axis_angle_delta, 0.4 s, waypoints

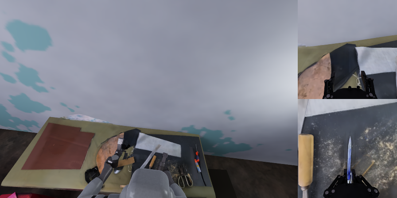R 362 -133 19, 25 -9 -96, -35 -94 0, 11. L 532 240 205, 84 -19 -50, -23 -97 0, 68. Camera -61 2 1454, 70 1 -71, 3 -100 1

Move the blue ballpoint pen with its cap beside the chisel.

right position: 0.0 -0.2 -0.5; rotation: -0.33 0.94 0.11 0.6; gripper: 2.3
left position: 0.0 0.0 0.0; gripper: 6.9
